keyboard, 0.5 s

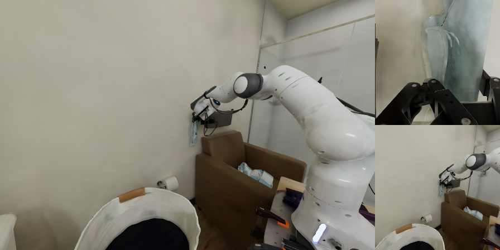R 81 224 1155, -37 58 73, -89 1 -46, 49. Camera 446, 0 22 98, 100 -1 0

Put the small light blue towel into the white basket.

> f1 x49
